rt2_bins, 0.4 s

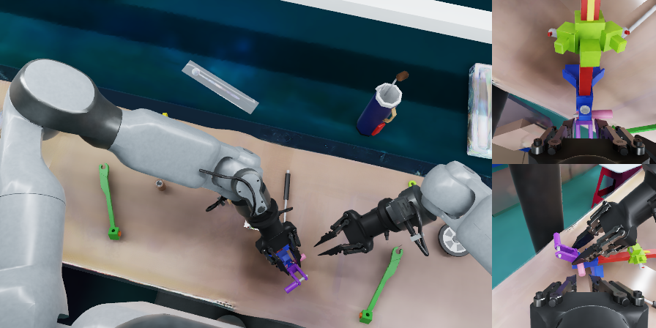R 266 -164 111, -44 57 -69, 78 63 2, 20. L 215 -117 79, -46 -53 -71, 74 -67 1, 32. Camera 136 -28 1060, 28 7 -96, 24 -97 0

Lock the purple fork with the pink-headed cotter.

0 140 81 112 145 134 48 125 128 128 128 128 128 128 175
